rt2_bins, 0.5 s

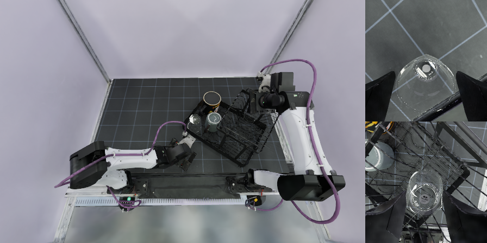R 291 -308 259, 60 4 -80, 7 -100 1, 51. L 139 38 41, 46 -35 -81, -61 -79 -1, 89. Camera -111 15 856, 50 1 -87, -1 -100 -2

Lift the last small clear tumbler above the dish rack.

0 128 128 128 128 128 127 49 129 128 127 128 127 128 198
